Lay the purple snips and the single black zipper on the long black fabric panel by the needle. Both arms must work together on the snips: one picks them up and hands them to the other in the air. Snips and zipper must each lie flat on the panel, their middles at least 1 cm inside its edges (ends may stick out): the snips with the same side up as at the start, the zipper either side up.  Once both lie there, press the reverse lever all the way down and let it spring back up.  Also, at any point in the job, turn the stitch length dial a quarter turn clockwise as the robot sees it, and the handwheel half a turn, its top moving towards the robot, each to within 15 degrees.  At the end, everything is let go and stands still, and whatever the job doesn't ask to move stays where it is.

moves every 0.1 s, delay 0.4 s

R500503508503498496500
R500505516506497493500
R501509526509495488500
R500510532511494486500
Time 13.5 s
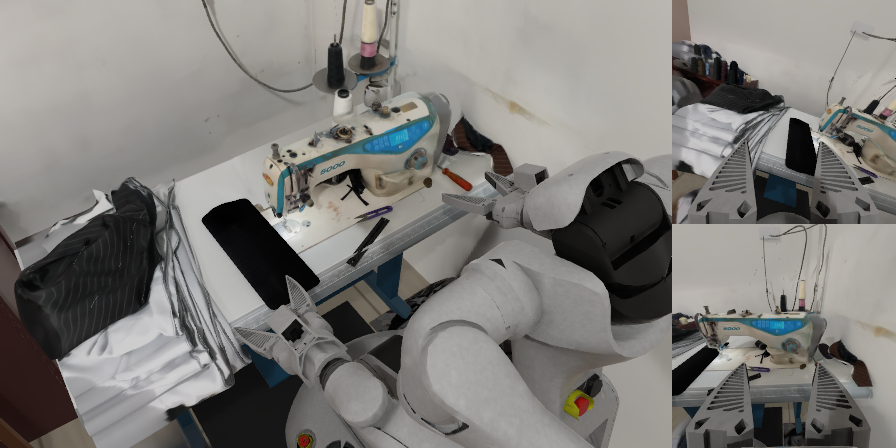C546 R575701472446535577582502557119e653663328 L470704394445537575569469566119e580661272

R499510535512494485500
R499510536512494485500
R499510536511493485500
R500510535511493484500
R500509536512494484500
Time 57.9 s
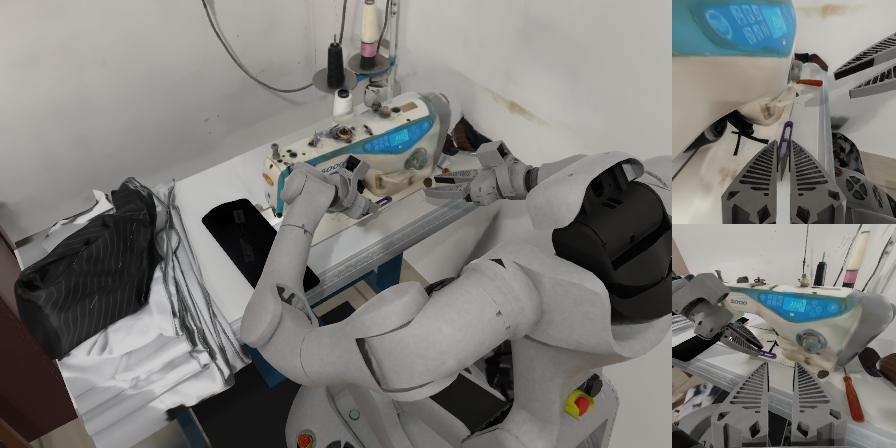C546 R561718490428550548555501583046e667690383 L528737492545570555577501436020e475669363

R485495495500488499500 L484482475498502504490
R484494495500487499500 L483481473498502504490
R483491497501487499500 L483481473497502505490
R482491497501487499500 L482482473497503505490
R481491495501487500500 L481482473497503504490
R481492494501487500500 L480483473497502504490
R481493494501487499500 L478483474498502505490
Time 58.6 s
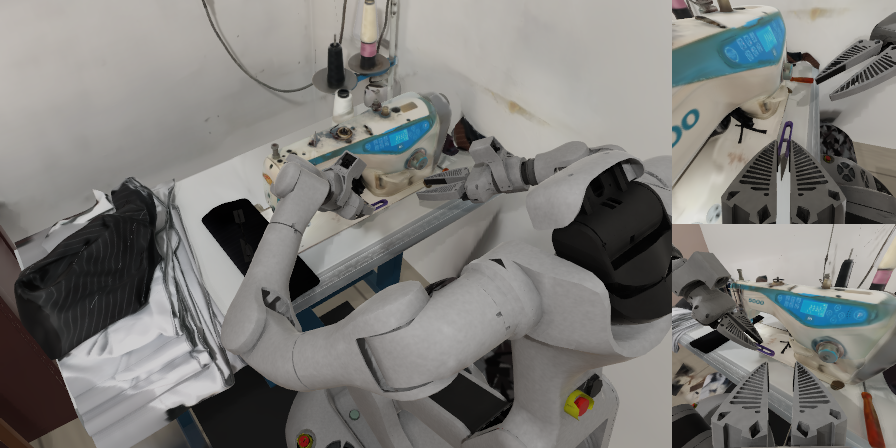C546 R555717487422552534540500592046e670688393 L524729482544574551574502433020e469665358

R481492494501487499500 L477483474498502505490
R481491495501487500500 L477484475497502504490
R478491492500484499500 L478485476497502504490
R476491490500481499500 L478485477498502505490
R476489490502481499500 L486492485499501503490
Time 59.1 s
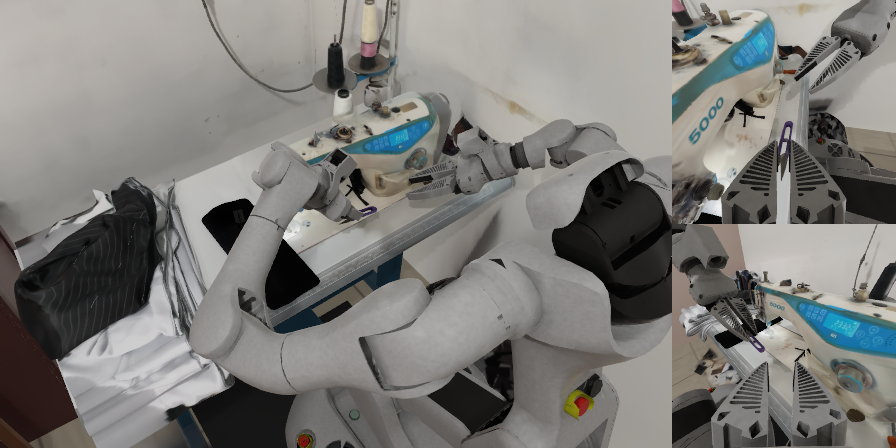C546 R547715483417554516518499598046e670685409 L515720468541579545571504429020e462656351

R477490490502481500500 L494499495e495486495
R477490489502481500500 Le496488499
R478489492503481499500 L496498502
R477488492503481499500 L498499501
R476487494503482500500
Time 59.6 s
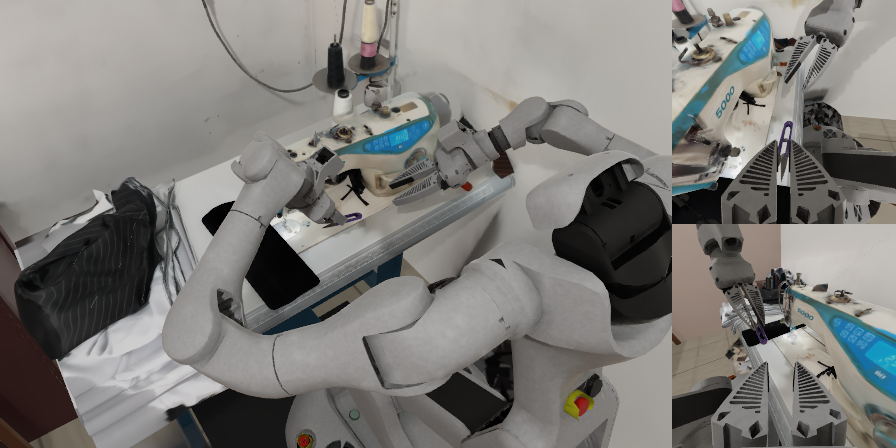C546 R536713475418555488487501599046e665679428 L508714458538583541568505427020e457647345

R475490495503486501500
R476494495502490502500e478492521
R484496496501494502500e492489515 Le498492500
R489497501502499501495 Le498491500
R489502498501500501495 L498498501
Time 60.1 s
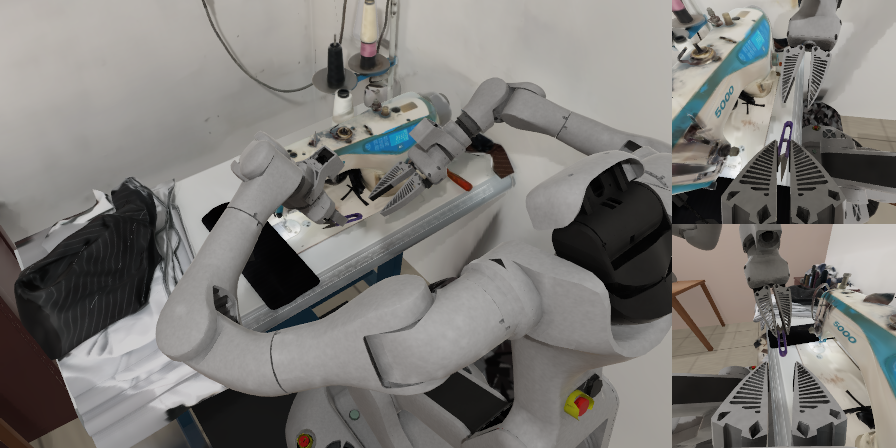C546 R527713467428558462455502589046e651676444 L507714458538583541568505427020e457645344

R491507493
R492507495e500496503
R495505497e502493505
R496499500
R495501498
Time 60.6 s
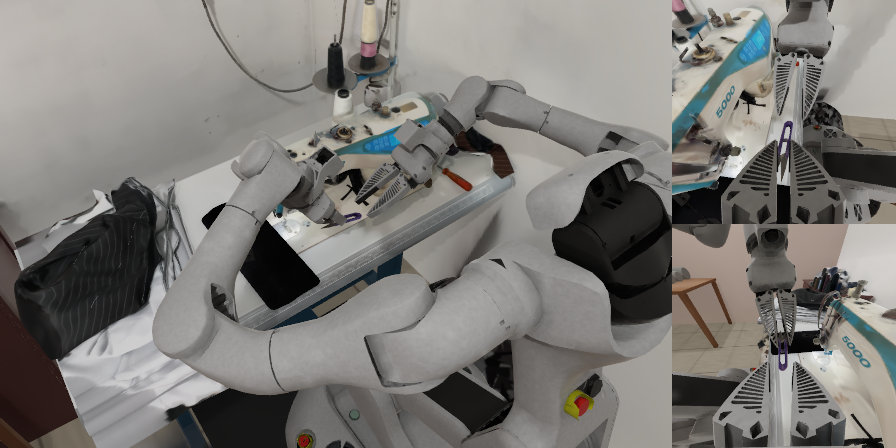C546 R519713464430557458449500586041e645674449 L507714458537583541568505427020e456643344

R495503496
R495504496
R495504497e501495504 Le498493500
R497504498e502493504 Le498493500
R498498502501500500460 L497497501
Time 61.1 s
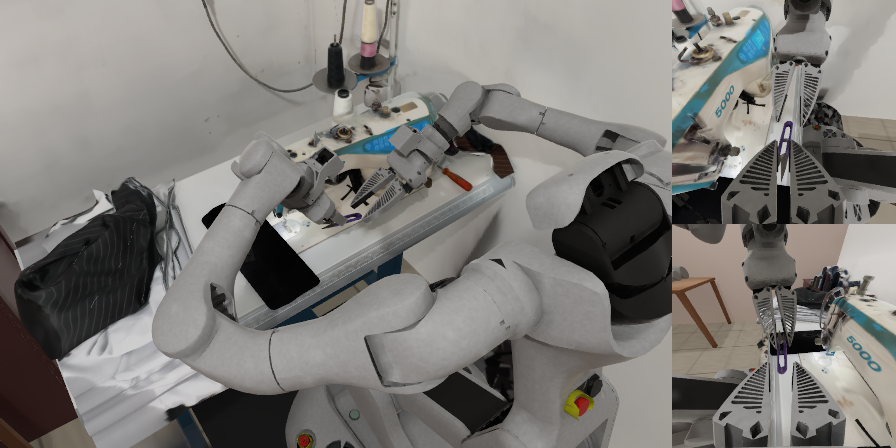C546 R517715463430557458449500586041e645673449 L507714458538583541568505427020e456643344

R499498500501500500460
R500500499500500500480
R500500498499500500483
R500500498499500500483
R500501498500500500483
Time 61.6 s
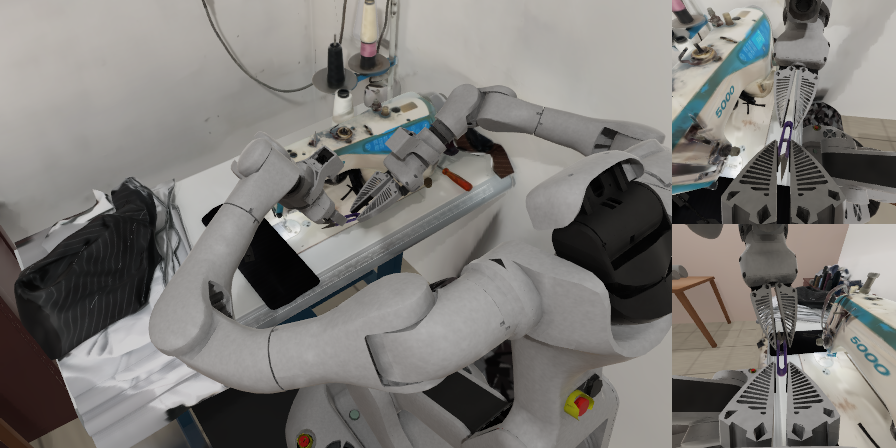C546 R516716462430558458449500586019e645672450 L507714458538583541568505427020e456641344

hold
hold
hold
hold
L500500500500500500521
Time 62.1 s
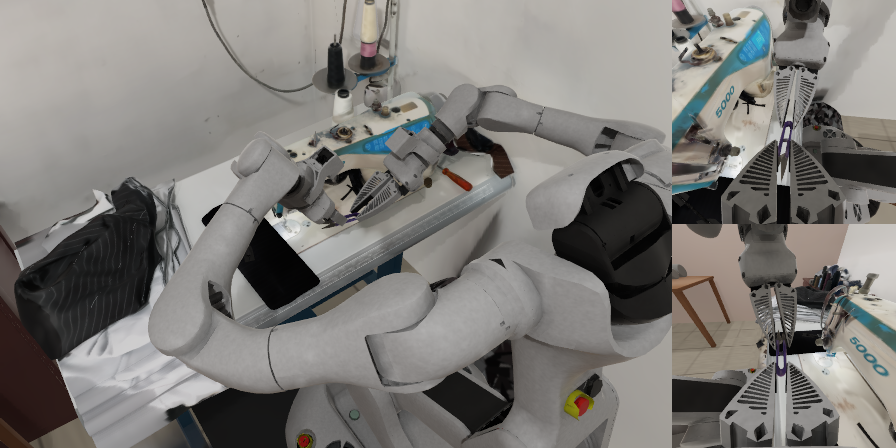C546 R515716462430558459449500586017e645672450 L507714458538583541568505427020e456641344

L500500501500500500521
L500500501500500500519
hold
hold
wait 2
L497492496
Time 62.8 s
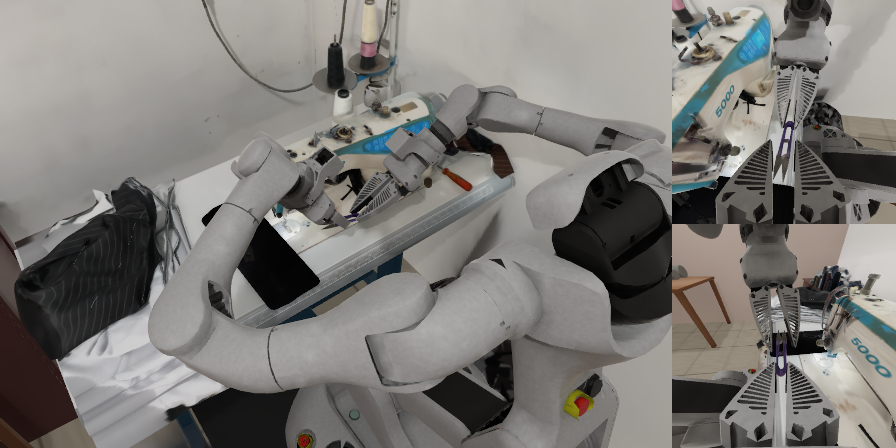C546 R515716462430558458449500586017e645672450 L507714458537583541568505427039e456641344

L493485492
R495502494500502499490 L485480487
R490505488500504498490 L479479482
R488505483500505497490 L476478481
R484505478501507497490 L473486479
R480506475501508496490 L470495478
R479506473500508496490 L469500477
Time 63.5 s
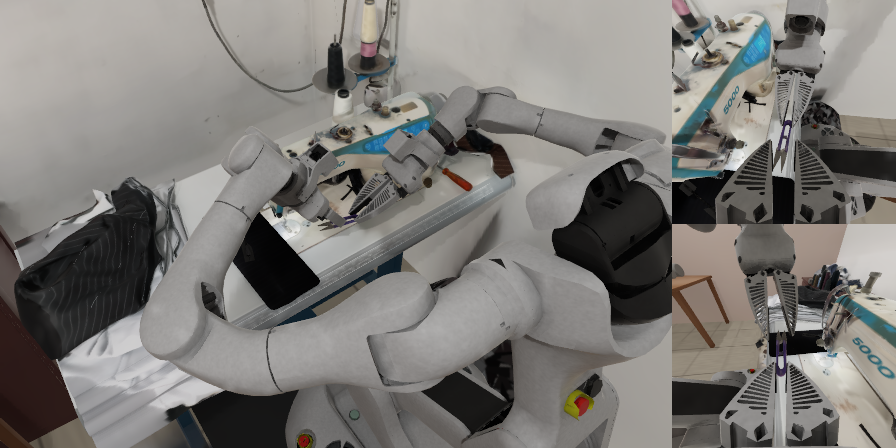C546 R514717461429559460451500587017e645672450 L503708454538583541568505427039e455637340

R487503482500505498490 L481501485
R485506485500505498490 L480501485e501488482
R479510488501507497490 L476500481e502486478
R475511483500507496490 L467499479
R481504488500505498490 L477500484
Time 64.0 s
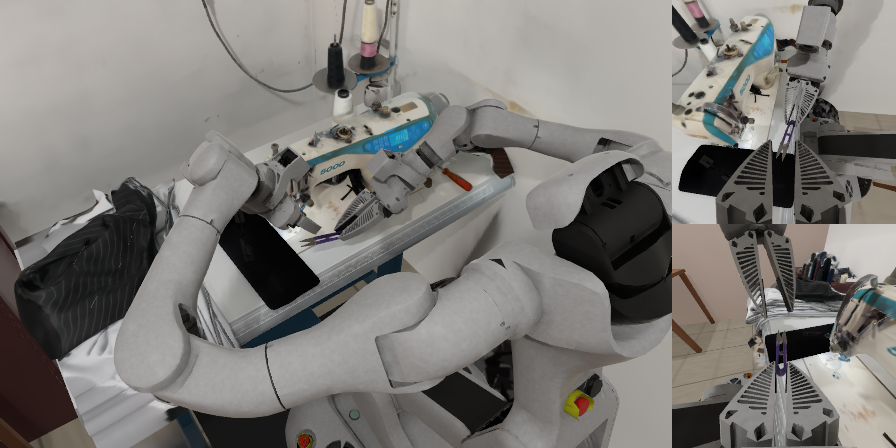C546 R506721451429564471462501593017e643676448 L490704444537583541568505427039e454631326

R479505491500505498490 L478500484
R474511494501507497490 L474500480
R470513493501508497490 L469500478
R478508496501506498490 L478500484
R482508497500505498490 L479500484500500500505
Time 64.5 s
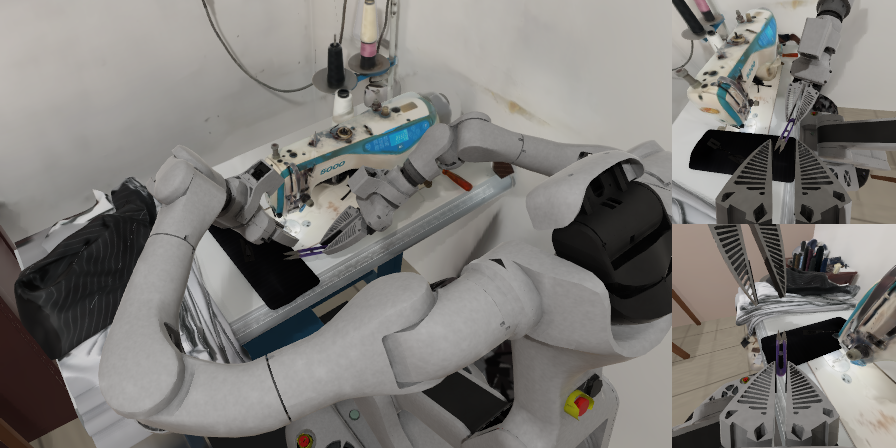C546 R497726445430568480474501596017e633683445 L479704435538583541568505427039e455626317

R482511500501505498490e478504495 L475500480500500500505
R481513498501505498490e477503495 L469500478
R486506499500504498490 L478500484
R491506498 L479501484
R494507499 L477501482
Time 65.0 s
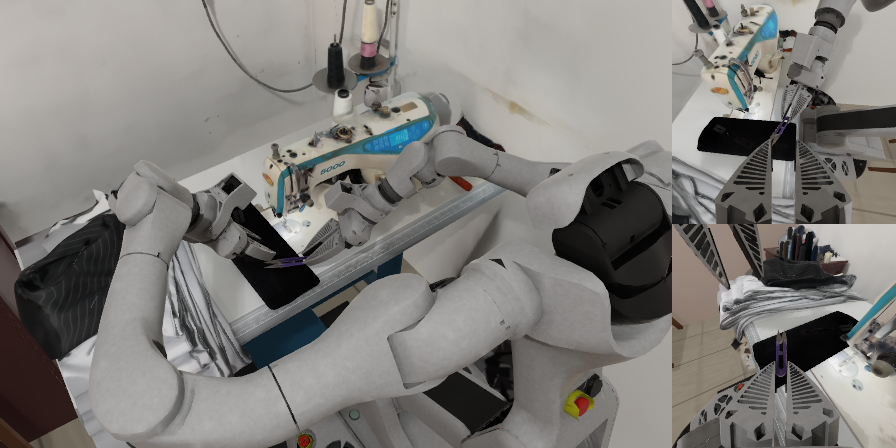C546 R486733443431572489485501599017e619689439 L467704426538583541568505427042e457623310

R494507501e503496506 L476501482
R494504503e503495508 L480501485
R495500505 L487502489
R496500503 L489502491
R496501501 L490502491
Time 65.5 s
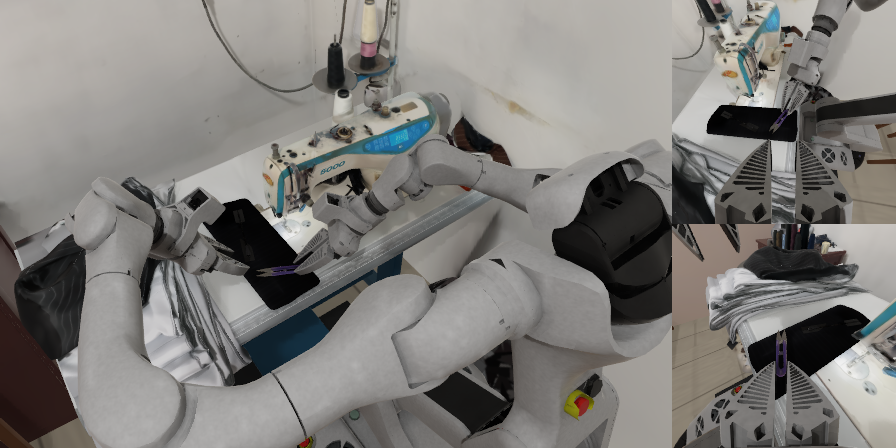C546 R482739441433574491489502599017e614690437 L455704418538583541568505427043e459620306

R496500501 L490502492
R496500502e503495508 L492502493
R496499502e504494509 L493501494
R497497506 L494502494
R497498504 L494502495
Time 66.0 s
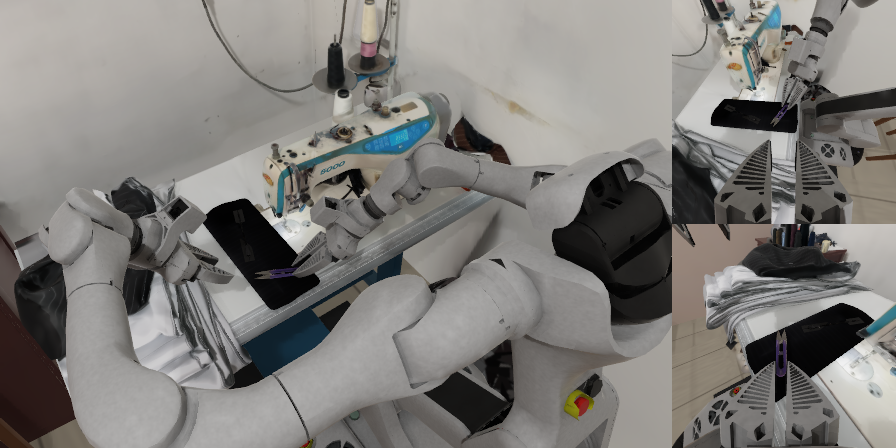C546 R481741442433574492489501599017e614689439 L449704413538583541568505427043e460619305

R497499501 L494501495
R497499501 L494500496
R497498501e502495506 L495500497
R497497501e502495506 L497500498
R497495505 L498500499
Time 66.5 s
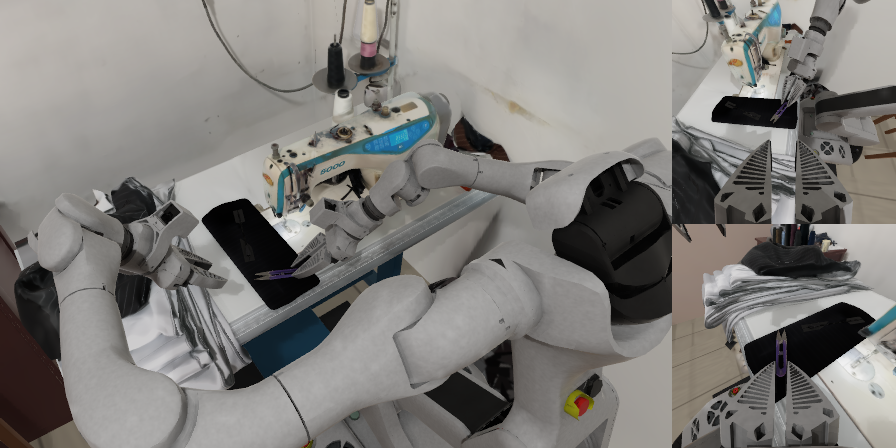C546 R481742442433574492489501599017e615688441 L447704411538583541568505427043e460619304

R497496503501500501522 L498501499
R497497503501500501522
R498497503500500501519
hold
hold
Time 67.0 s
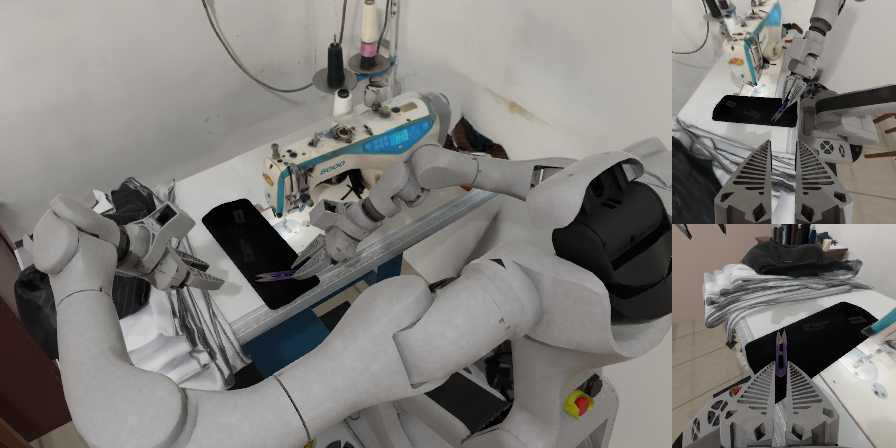C546 R481743441433574492489501599018e615687442 L445704410538583541568505427043e460619304

hold
R500501498
R500501498
hold
hold
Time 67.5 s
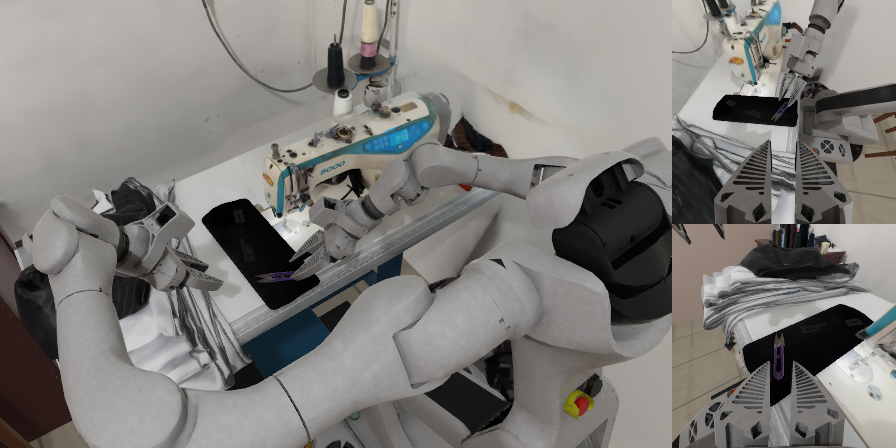C546 R480742442432573492489501599037e615687442 L445705410538583541568505427043e460619304

hold
R502493499
R503486500
R510478505502504502500
R517474506503508504500
R528485506502510504491
R534494511501511504491e540507488
R532500511501510503495e540501493
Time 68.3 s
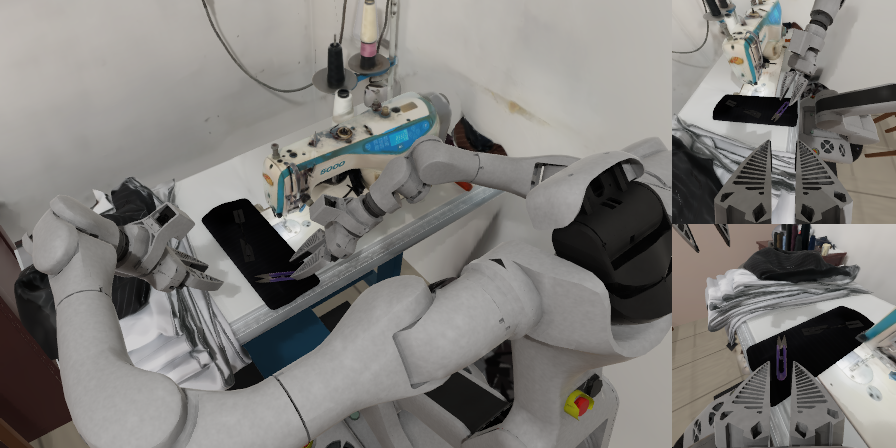C546 R480737442431572493490500599037e617687442 L445705410538583541568505427043e460619304

R530497518502511504494
R531496520502511504494
R533499517502510504500
R533499517502510504494
R534500518502511504493
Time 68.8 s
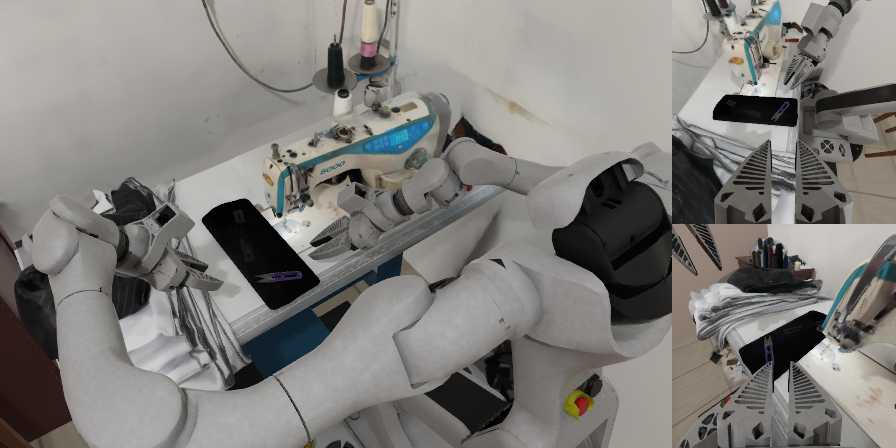C546 R492729449425566509508496600026e631690437 L445705410538583541568505427043e460619304

R534500519502511504500
R534500519503511504494
R533499519503511504495
R533499518502511504500
R531499520502510504500
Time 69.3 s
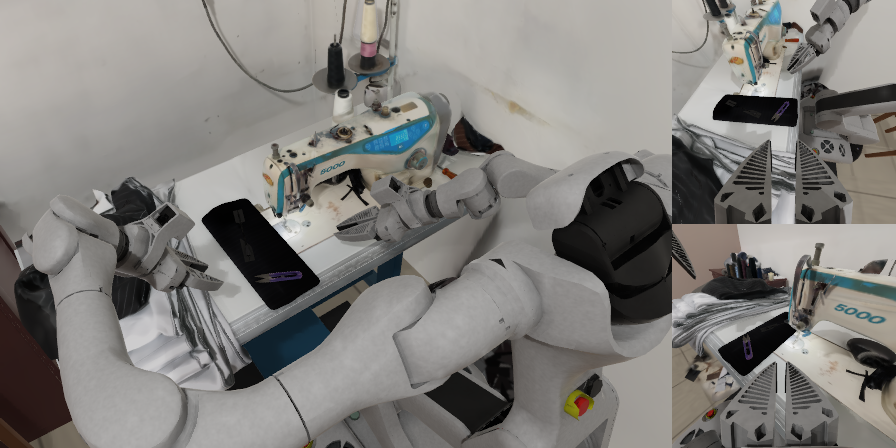C546 R507726460423559525527495596015e651688429 L445705410538583541568505427043e460619304

R530499522502510505500
R529499522502511505500e521494474
R530500523502511504500e516497473
R529500525502511504500
R528499526502511504500
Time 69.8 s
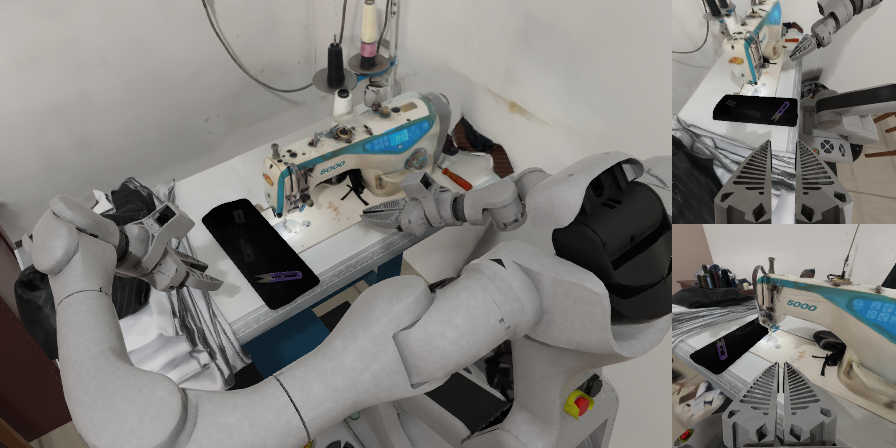C546 R521724471425550542546494589008e667683419 L445705410538583541568505427043e460619304

R528497526503511504500
R529496527503511505500
R528497527502511505500
R528497528502512504492e499506478
R526496527503511504492e497508479
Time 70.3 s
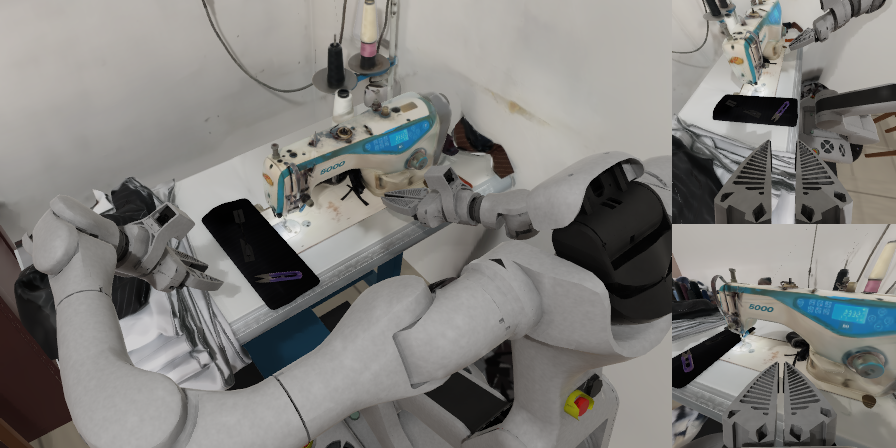C546 R534722484430542558562495578008e674681408 L445705410538583541568505427043e460619304

R522496523503510504500
R517497517502507503500
R510499515501505502500
R506500516501503501500
R503497516502503501500
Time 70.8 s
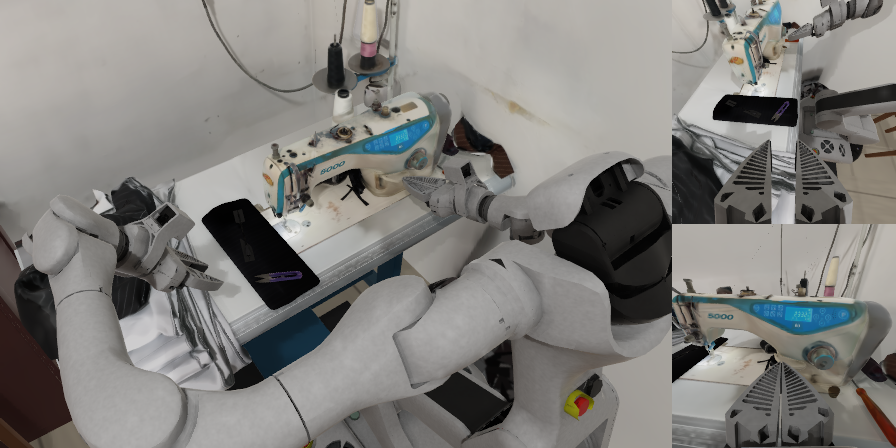C546 R546720497439534572576499565000e675683400 L445705410538583541568505427043e460619304

R502497512
R501498509
R499498507
R498499507
R497500505
